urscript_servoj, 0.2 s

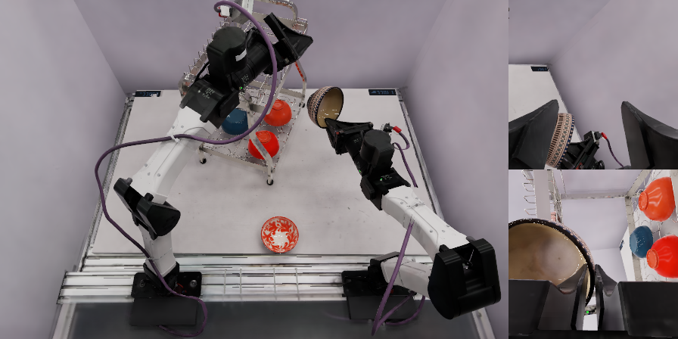R joints 16 66 40 17 4 90, 381 -169 282, 97 21 -15, -14 -6 -99, 7. L joints -38 107 128 -19 1 -47, 415 -54 514, 78 -63 4, -45 -51 73, 70. Camera -177 25 969, 51 2 -86, 0 -100 -3
servoj([0.2793, 1.1489, 0.7006, 0.3019, 0.0693, 1.5641]) # right
rq_move(233) # right
servoj([-0.6714, 1.8677, 2.2384, -0.3338, 0.0138, -0.8157]) # left
rq_move(46) # left

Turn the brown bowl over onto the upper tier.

servoj([0.2696, 1.0876, 0.6578, 0.4777, 0.0451, 1.6259]) # right
rq_move(255) # right
servoj([-0.7042, 1.8561, 2.1746, -0.2865, 0.0349, -0.8931]) # left
rq_move(43) # left
